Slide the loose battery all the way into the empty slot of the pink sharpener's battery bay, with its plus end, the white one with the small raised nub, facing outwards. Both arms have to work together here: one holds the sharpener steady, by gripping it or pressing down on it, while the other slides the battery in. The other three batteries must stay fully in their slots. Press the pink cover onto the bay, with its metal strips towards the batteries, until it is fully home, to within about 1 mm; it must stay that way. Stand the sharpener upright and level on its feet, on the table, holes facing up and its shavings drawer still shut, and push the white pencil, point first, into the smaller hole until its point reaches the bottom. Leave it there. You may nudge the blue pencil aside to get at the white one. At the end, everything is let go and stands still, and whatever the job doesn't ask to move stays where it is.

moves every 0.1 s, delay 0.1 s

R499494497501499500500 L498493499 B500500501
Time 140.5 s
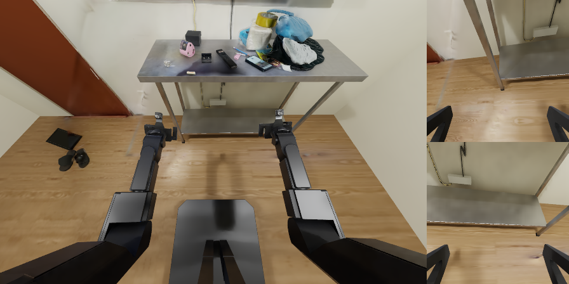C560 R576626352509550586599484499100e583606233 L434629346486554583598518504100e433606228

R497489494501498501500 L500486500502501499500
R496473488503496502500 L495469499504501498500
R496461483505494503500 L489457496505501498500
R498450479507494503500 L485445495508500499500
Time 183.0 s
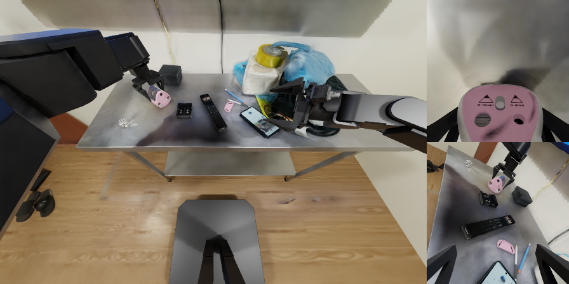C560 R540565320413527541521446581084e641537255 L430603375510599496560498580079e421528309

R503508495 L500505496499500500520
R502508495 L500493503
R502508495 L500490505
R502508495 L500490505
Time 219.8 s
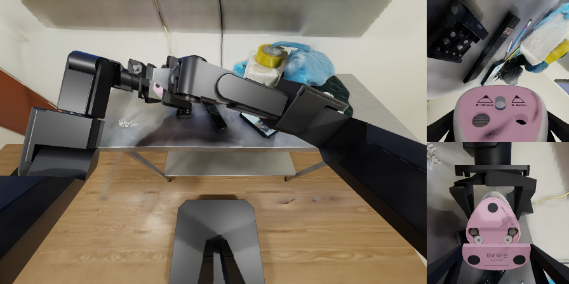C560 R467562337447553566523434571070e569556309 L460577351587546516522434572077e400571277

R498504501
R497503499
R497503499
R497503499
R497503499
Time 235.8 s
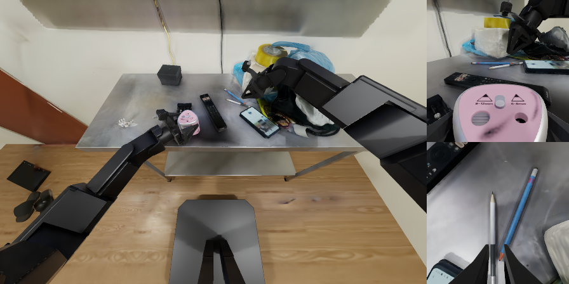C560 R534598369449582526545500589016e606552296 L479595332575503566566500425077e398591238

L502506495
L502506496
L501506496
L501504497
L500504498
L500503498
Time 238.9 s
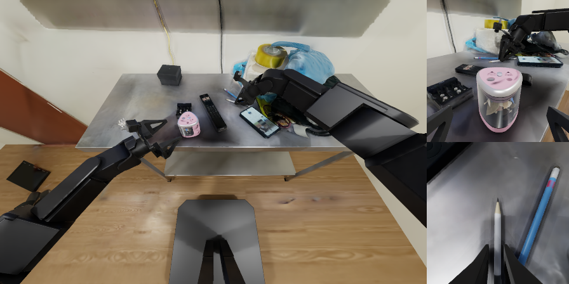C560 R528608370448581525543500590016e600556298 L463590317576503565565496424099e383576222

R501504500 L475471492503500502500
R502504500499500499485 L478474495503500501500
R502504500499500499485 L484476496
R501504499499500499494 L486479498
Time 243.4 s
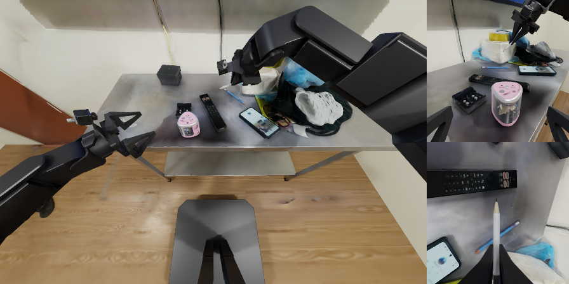C560 R517571354466584543468447579006e601536304 L449575311576503565565499424099e374559216

R484483484512484492494
R484483484513484492494
R485484483513484492494
R484485483513483492494
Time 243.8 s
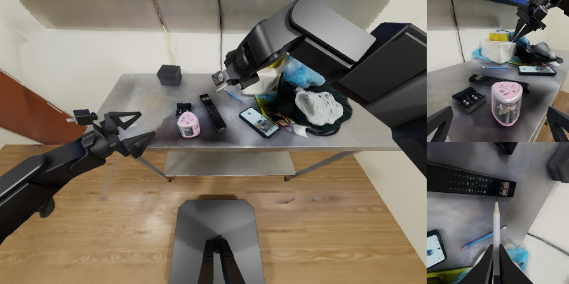C560 R512569350468581549446442561006e599533305 L449575311576503565565499424099e374559216

R484484483513483493494
R485484483512484493494
R485484482512484492494
R485484483513484492494
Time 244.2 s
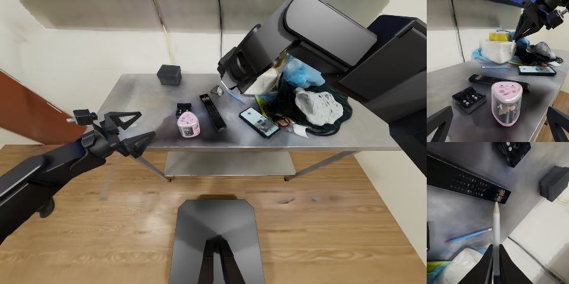C560 R508566345468577555429442540006e596531307 L449575311576503565565499424099e374559216

R484485482513484492494
R485487481512484492494
R484487481512483491494
R484488480513483491494e490470505
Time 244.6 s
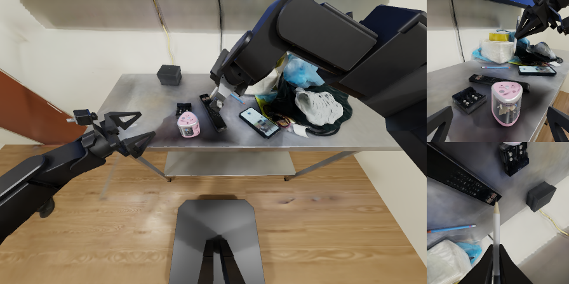C560 R503564340466572560416448515006e591527309 L449575311576503565565499424099e374559216

R483489479513483492494e489464505
R486491478513483490494
R484494477512484491494
R482496475512483491494
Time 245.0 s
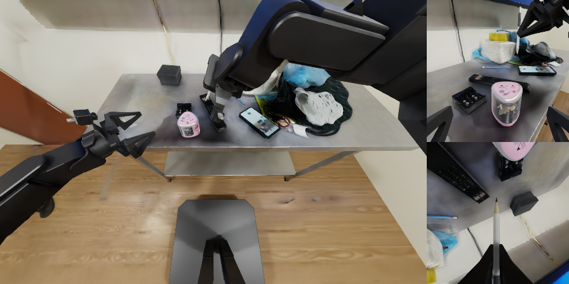C560 R497563335462566564410458490006e586517311 L449575311576503565565499424099e374559216

R484494476512483491494e480465503
R485493477512484491494e478459502
R487492480514484490494
R485496477511484490494
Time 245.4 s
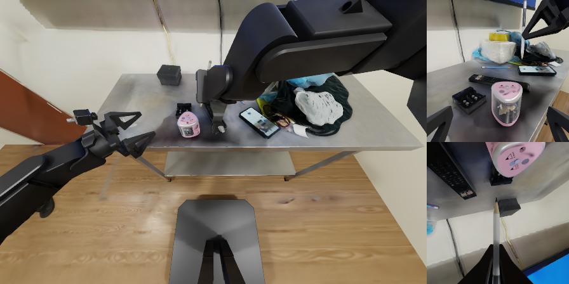C560 R491561329457560568410474466006e577508313 L449575311576503565565499424099e374559216

R486499474510484490494
R485496477512484491494
R487496479511484490494e469464495
R488503484508487492494e471470495
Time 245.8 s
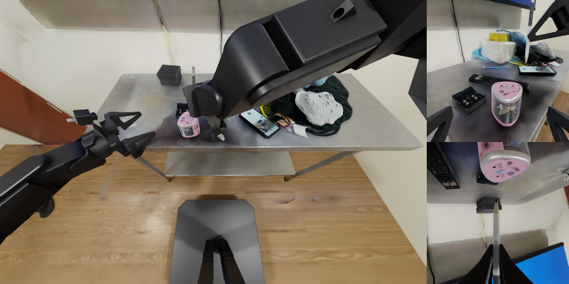C560 R485563321451557566416491446006e567501313 L449575311576503565565499424099e374559216

R490504492508490494494
R495505495504495497494
R498508498
R497507501
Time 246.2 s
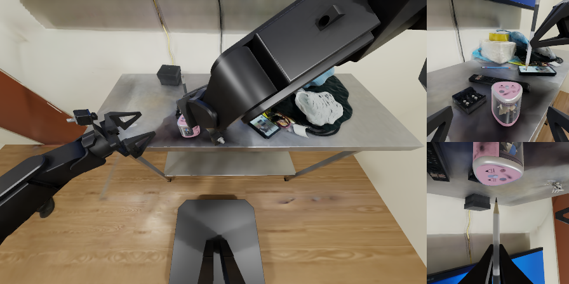C560 R482564320448554566421500439006e559495313 L449575311576503565565499424099e374559216

R497510502
R497507503
R498505503e495499500
R499503502e496497499
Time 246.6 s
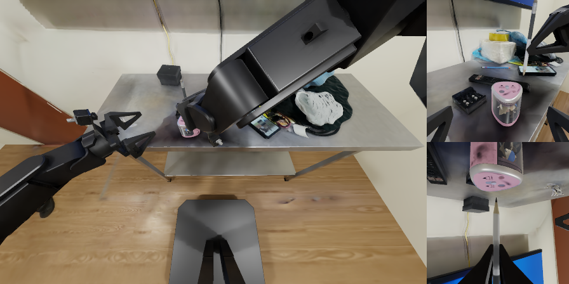C560 R480568320448554566421499438006e558497313 L449575311576503565565499424099e374559216

R499503503
R499503504
R498503504
R499501502
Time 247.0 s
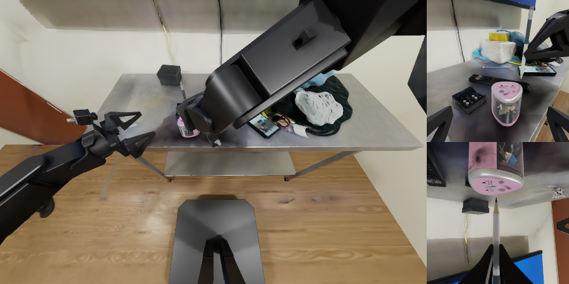C560 R480570322448554566421500438006e556497313 L449575311576503565565499424099e374559216

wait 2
R500498500
R500498500
R500498500
R500498500
R500498500
R500498500
hold
R498502501
R496505501
R495505503
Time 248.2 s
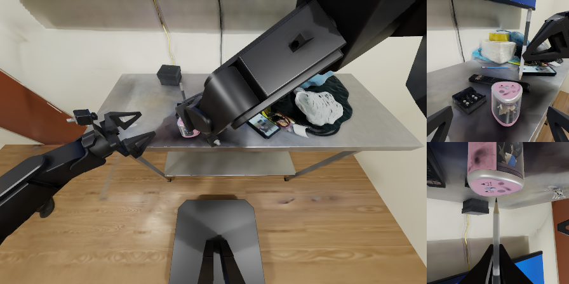C560 R479570322448554566421500438006e555498314 L449575311576503565565499424099e374559216

R495508502501500500494
R496509502
R496511501
R497508501
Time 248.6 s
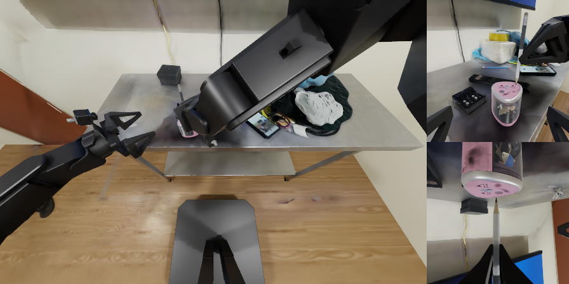C560 R477572322448553567421500438006e554500314 L449575311576503565565499424099e374559216

R498505502
R499503500
hold
R500502500
